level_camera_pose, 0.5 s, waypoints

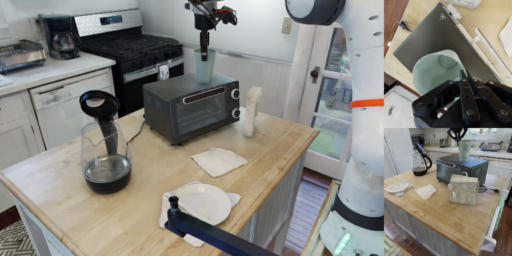R 49 292 1103, 1 99 12, -8 12 -99, 3. Camera 611, 0 48 88, 100 0 0
R512573526501599512492512401003

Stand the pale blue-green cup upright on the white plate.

R513548521501599511493511401000
